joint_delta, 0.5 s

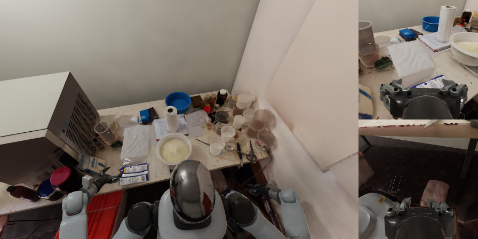R joints -119 48 72 95 27 -11 -63, 190 -456 -109, 45 48 -75, 52 -83 -22, 43. L joints 138 -49 -110 -123 -59 31 45, 300 434 167, 73 -34 -59, -39 -92 3, 101. Camera -101 33 1128, 62 -2 -78, -8 -100 -3

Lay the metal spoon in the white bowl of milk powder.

R472346634514549469393490
